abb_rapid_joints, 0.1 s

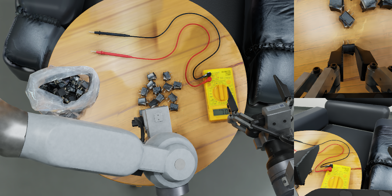R joints -101 75 32 128 12 -13 -2, 418 -211 164, 95 15 -27, 15 -99 -1, 98. L joints -19 -76 88 -110 -146 -20 -72, 343 -9 17, 29 2 -96, 6 -100 0, 20. Camera 170 28 1112, 24 -2 -97, -10 -99 0
T_ROB_R: MoveAbsJ [-100.5,74.8,32.2,128.3,12.0,-13.0,-2.1], vmax, fine, tool0;
T_ROB_R: g_MoveTo 98.4;
T_ROB_L: MoveAbsJ [-18.8,-76.1,88.4,-110.3,-146.4,-20.5,-72.1], vmax, fine, tool0;
T_ROB_L: g_MoveTo 19.5;

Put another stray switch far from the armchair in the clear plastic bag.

T_ROB_L: MoveAbsJ [-20.0,-75.2,87.7,-111.6,-147.2,-19.8,-72.7], vmax, fine, tool0;
T_ROB_L: g_MoveTo 0.0;
